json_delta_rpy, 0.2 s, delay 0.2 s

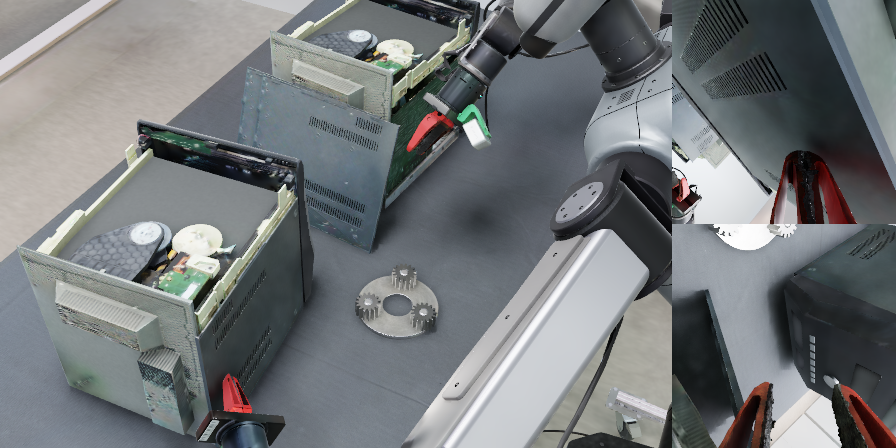R 343 -80 233, 35 63 -69, 9 72 69, 31. L 406 398 128, 70 -72 -1, 62 60 51, 0. Camera -18 904 1015, 34 -65 -68, -89 -46 0

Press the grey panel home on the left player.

{"right": {"position": {"x": 4.4, "y": -8.5, "z": 7.2}, "rotation": {"roll": -3.8, "pitch": 0.7, "yaw": 0.2}, "grip": 0.34}, "left": {"position": {"x": 0.7, "y": -0.1, "z": 1.1}}}
